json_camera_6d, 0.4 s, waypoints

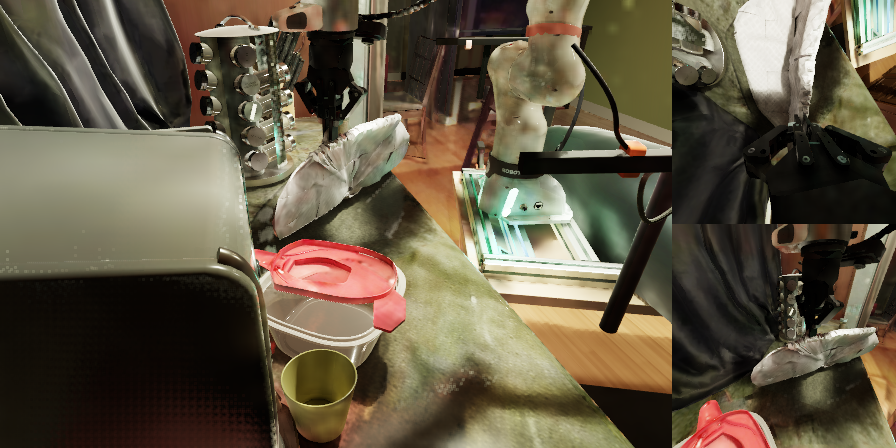R -11 -164 774, -1 85 53, 87 26 -41, 9. Camera 455, -1 -86 -51
{"arm": {"position": [-0.011, -0.164, 0.774], "rotation": [0.488, -0.456, 0.744, 0.873, 0.261, -0.413], "gripper": 0.009}}

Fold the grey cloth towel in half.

{"arm": {"position": [-0.064, -0.167, 0.785], "rotation": [0.386, -0.476, 0.790, 0.923, 0.192, -0.335], "gripper": 0.000}}
